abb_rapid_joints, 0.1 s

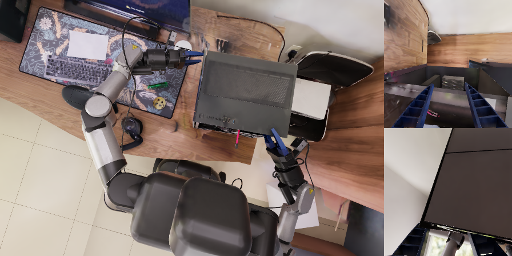R joints 26 -35 -18 -124 28 -50 79, 320 -212 368, 67 68 29, 20 21 -96, 55. L joints -68 57 -74 -53 2 -55 -71, 560 109 264, 37 -91 -20, 7 -18 98, 57. Camera 215 54 1076, 6 1 -100, 26 -96 0
T_ROB_R: MoveAbsJ [25.7,-35.3,-18.4,-123.5,28.1,-50.3,78.7], vmax, fine, tool0;
T_ROB_R: g_MoveTo 54.7;
T_ROB_L: MoveAbsJ [-68.4,57.2,-74.4,-52.6,2.2,-55.3,-70.8], vmax, fine, tool0;
T_ROB_L: g_MoveTo 56.8;

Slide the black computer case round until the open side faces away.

T_ROB_R: g_MoveTo 54.9;
T_ROB_L: MoveAbsJ [-70.9,52.7,-75.2,-50.2,1.6,-52.6,-72.1], vmax, fine, tool0;
T_ROB_L: g_MoveTo 57.6;
